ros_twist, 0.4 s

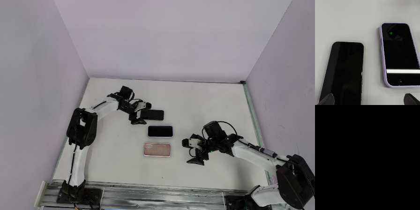R 210 -119 109, -3 71 -71, -100 -1 3, 94. L 433 121 66, 1 -72 -69, -100 -3 2, 89. Camera -117 17 992, 56 3 -83, 5 -100 0

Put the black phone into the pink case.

right_twist: {linear: {x: 0.000, y: 0.000, z: 0.000}, angular: {x: 0.00, y: 0.00, z: 0.00}}
right_gripper: {position: 0.095}
left_twist: {linear: {x: 0.057, y: 0.045, z: -0.022}, angular: {x: -0.10, y: 0.00, z: 0.00}}
left_gripper: {position: 0.090}
